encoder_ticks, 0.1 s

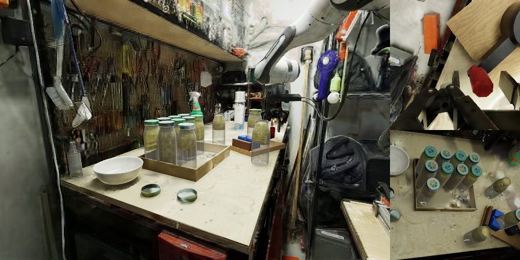R joints -37 27 -17 -99 10 125 9, 412 -514 72, -3 2 -100, 92 38 -2, 54. Camera 311 492 262, 46 -87 -19, -88 -47 -1
1633,2359,1855,925,2159,3465,2155,54

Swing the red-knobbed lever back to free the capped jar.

1627,2344,1862,902,2160,3492,2124,54
